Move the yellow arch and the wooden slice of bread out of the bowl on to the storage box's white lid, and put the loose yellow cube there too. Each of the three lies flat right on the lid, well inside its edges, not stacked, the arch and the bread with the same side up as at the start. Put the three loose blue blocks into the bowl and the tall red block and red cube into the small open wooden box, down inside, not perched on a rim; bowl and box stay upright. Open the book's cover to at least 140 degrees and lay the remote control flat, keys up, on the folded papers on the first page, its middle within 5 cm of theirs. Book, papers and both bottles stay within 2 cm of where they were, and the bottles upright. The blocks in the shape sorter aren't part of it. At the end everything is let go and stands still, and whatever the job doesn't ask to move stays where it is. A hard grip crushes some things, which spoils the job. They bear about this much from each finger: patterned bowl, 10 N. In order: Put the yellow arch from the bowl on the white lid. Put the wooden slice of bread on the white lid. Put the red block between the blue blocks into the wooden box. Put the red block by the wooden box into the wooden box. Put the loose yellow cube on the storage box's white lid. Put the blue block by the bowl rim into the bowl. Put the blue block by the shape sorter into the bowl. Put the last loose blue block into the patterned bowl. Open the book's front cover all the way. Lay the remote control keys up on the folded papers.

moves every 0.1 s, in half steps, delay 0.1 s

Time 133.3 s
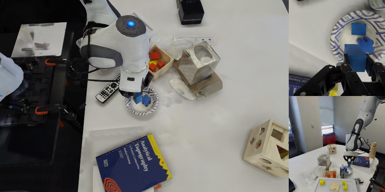C564 R493670329499600499581501558030e432510333

R508524497
R510520498
R511514497
R513512498
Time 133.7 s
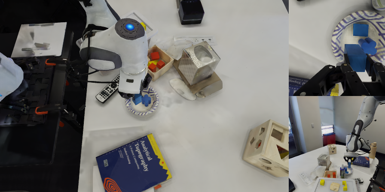C564 R492672329499600499582501558030e433511333

R513512498
R513512498
R511512500
R513510501
R513508504
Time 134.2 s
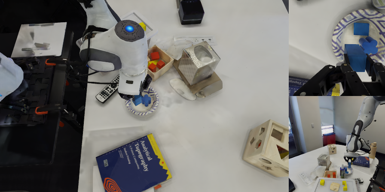C564 R493673328499600499582501557030e433512333

R509504505
R506502506
hold
hold
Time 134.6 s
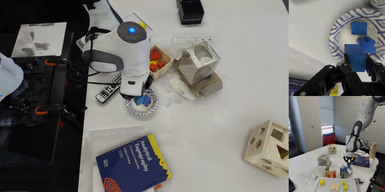C564 R494673329500600499583500556030e434513333

hold
R496498499
R496498499
hold
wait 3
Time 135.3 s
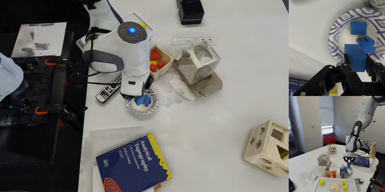C564 R494673329500600500582500557030e434513333

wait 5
R506516500
R513534498
R513552498
R514566500
R516568501
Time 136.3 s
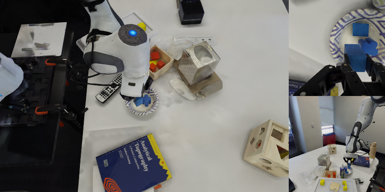C564 R493677329498600500582502557030e436516333

R517568500
R511556500
R508546500
R510530498
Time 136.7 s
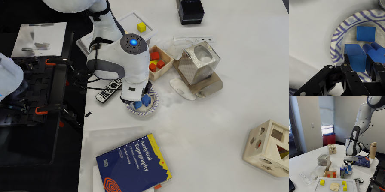C564 R492685329497600500582502557030e440521333

R514518500
R517512500500500494514
R518510498500500494510
R517510500500500494510
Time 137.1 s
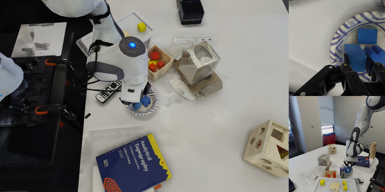C564 R492686329498600500582502557036e441522332

R516510498
R513510498
R508508500
R506506500
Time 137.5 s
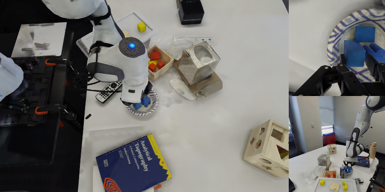C564 R493687329500600500582500557040e441523332

hold
hold
hold
hold
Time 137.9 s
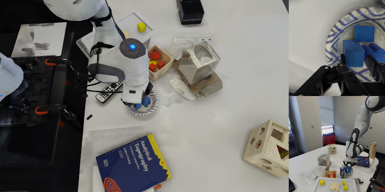C564 R494687329500600500582500557040e441522331

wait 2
R491456497
R486416492
R482394469507486507500
R475384448512472514500
R467390424517462519500
R464400407517456519500
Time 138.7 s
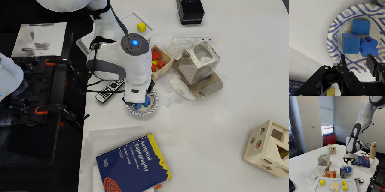C564 R495675324497600505576499565040e435516325

R463418409519452521500
R466432417519450521500
R473446424517452519500
R477456425517452519500
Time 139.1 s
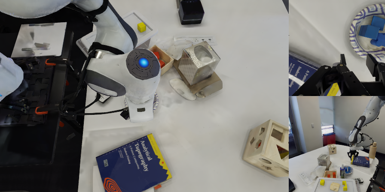C564 R491665309487598514559497580040e428510313

R477466423516454518500
R477472417515454520500
R477482414515456520500
R480492411515458520500
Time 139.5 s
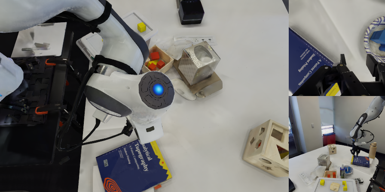C564 R488659297477595518540492591040e425510306

R481500410513460518500
R483506408513462518500
R483512406512464517500
R483514406510464518500
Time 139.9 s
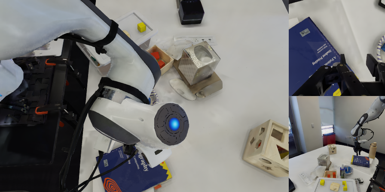C564 R486659284468592521522486596040e426515300

R482516403509468517500
R482516400507470518500
R481518399506470517500
R482518397506470517500
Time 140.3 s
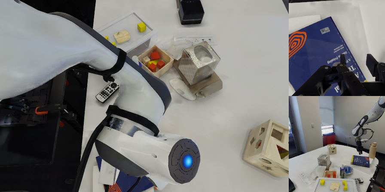C564 R484660271460589522508480598040e428522294

R482518397506470517500
R482518397507468518500
R482520397509464520500
R484522396508462521500
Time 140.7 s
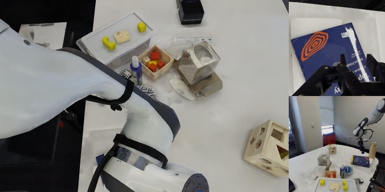C564 R481662258453586521494473596040e430531289

R485524400509458522504
R487524404510454524500
R491528411512454522505
R494530414509456522500
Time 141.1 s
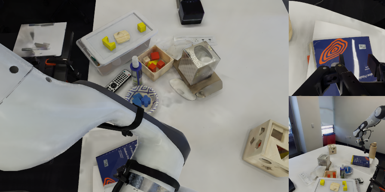C564 R479666246443580517475463590044e433543286

R498536424506464520500
R503538433502470518500
R505540449496480516500
R508540460492486511500
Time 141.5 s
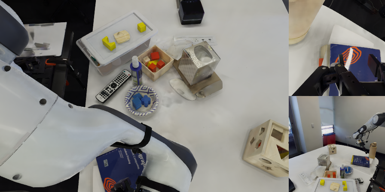C564 R478672238437576514465455582046e435556284

R505536472490492510500
R501528479487494510500
R498520482487494510500
R497512483487494510500
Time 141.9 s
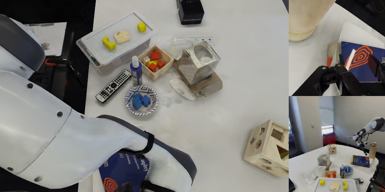C564 R478679237437576514464455582046e436565284

R495508485487494510500
R494506486487494510500
R493506487487494510500
R491506486487494510500
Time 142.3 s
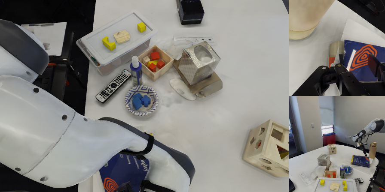C564 R478682238436576514464454581046e436568284

R493502485487494510500
R497498483486494509500
R498494482487494507500
R498492482487494507500
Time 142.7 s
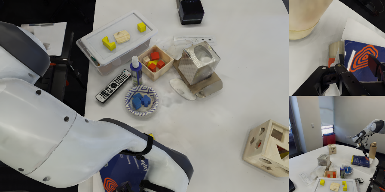C564 R477683238436575515464454581046e436569285

R498492482487494507500
R498492482487494507500
R501494487487494507500
R501496493492496506500
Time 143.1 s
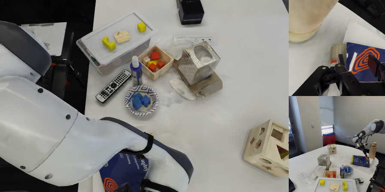C564 R477682236435575510463456582046e437569285

R499498499494500503500
hold
R494498500
R494498500
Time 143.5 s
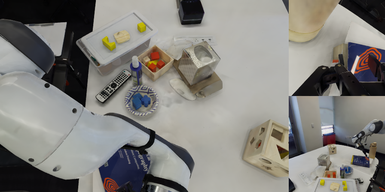C564 R478682236433574507462458583046e438569286

R496498502
hold
hold
hold
hold
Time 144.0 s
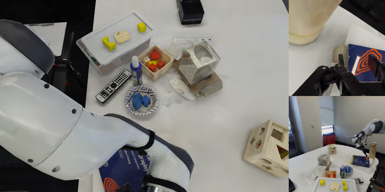C564 R477682235433574508463458583046e438570286

R502498504
R502498507
R502498507
R502498504
hold
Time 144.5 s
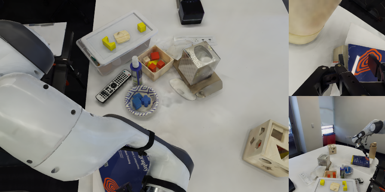C564 R477682236434574508463458583046e437569286

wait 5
R495500509
R489504514500498500500
R488504519
R489504517
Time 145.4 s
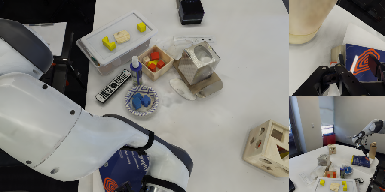C564 R476682237433573509464456582046e437568286

R490504516
R489502517
R486494520
R485488522
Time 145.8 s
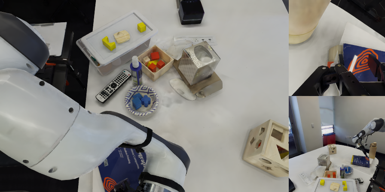C564 R475682239433574508463457583046e437564286

R488476521503498500500
R488466521506500500500
R493454521510502498500
R496444524513502498500
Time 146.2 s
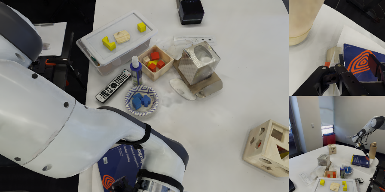C564 R474678240433574509463457582046e437558286

R498456523511502497500
R498474520510500498500
R497490514507500498500
R495500511507500498500
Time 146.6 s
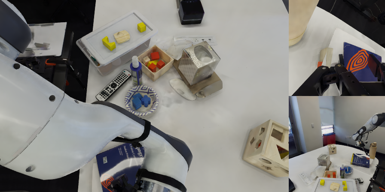C564 R475672242433574511464455582046e436554285

R496504510507500498500
R496504510507500498500
R497502506
hold
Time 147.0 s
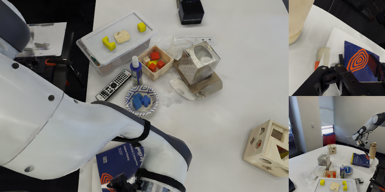C564 R474672243433573513464453581046e436553285

hold
R501500496
R501500496
R501500496
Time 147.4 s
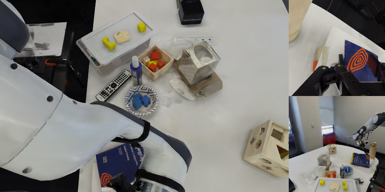C564 R474672243434574514464452580046e436553285

R501500496
R501502496
R501502496
R501502496
R501502496
R501502496
hold
hold
R504502498
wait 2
R499490507504502501500
R495478514510506501500
R493466521517510502500
R489454526521512504500
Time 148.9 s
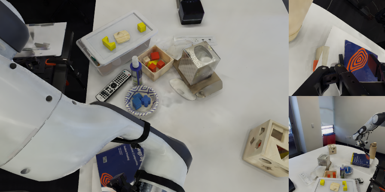C564 R474671244434574517465451579046e435552285

R491444533521516495500
R495442543520518485500
R495442557512520476500
R496442568502520469500
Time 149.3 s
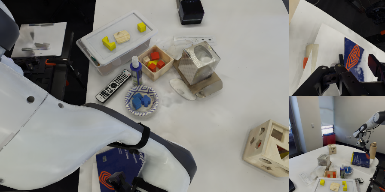C564 R475665248440575528468446578046e432545283

R495446578494520463500
R492446589489520462500
R488450596485518464500
R486452601482518464500
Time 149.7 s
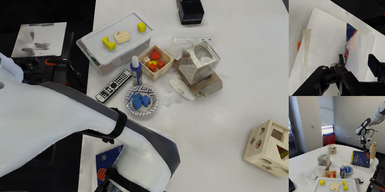C564 R478660255460587529464456582046e424528285

R486454601481516465500
R486456598481516465500
R485460594480514469500
R485462591478512471500
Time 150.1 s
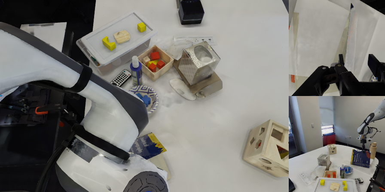C564 R480655267479595522462471588046e416512292

R483466589477508475500
R485468591477506478500
R486470589477506481500
R488472588476504482500
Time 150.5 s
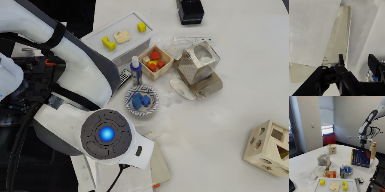C564 R479653279493599513462486591046e411502301

R486478578469502489500
R483484564462502497500
R479494560460502501500
R479502563463504501500
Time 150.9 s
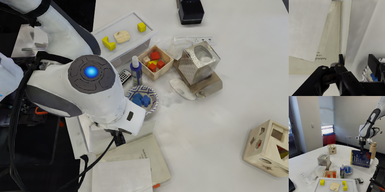C564 R477652289496600496461502592046e410497310

R477510564466504501500
R474516564468504502500
R476522560468504502500
R477528558467506499500
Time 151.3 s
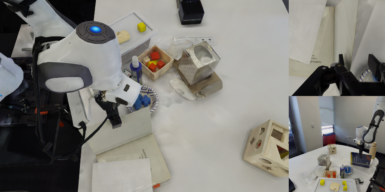C564 R473654299494598480462516591046e413497319

R480536553467506499500
R481544548467506499500
R484552543467506499500
R489558537466504498500
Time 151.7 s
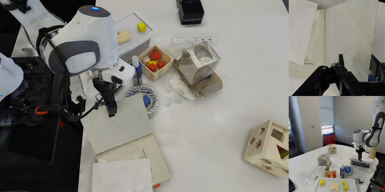C564 R468659309495594467464529589046e418498328

R496562530466504495500
R506568525466502492500
R513570518469500489500
R516570515471500489500
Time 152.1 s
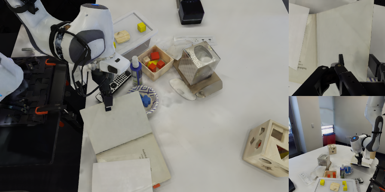C564 R464667316496589455466541585046e425504335

R517568508477500492500
R521564504484500493500
R521562501489500495500
R521560498490498496500
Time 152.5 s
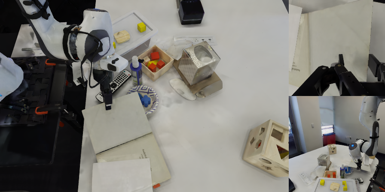C564 R463676319497587450467546582046e431510341

R517556502491498495500
R514550505491498495500
R511544508494498494500
R513534507494498494500
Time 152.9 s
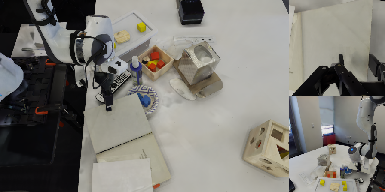C564 R462681320496586449467548582046e435515344

R514524511494498494500
R514518514496498496500
R513516518497498494500
R510514521497498494500
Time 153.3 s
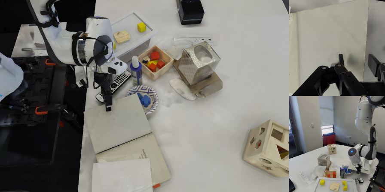C564 R462683321497585448467548581046e436517345

R508514524497498494500
R508514521
R507514515
R507512510
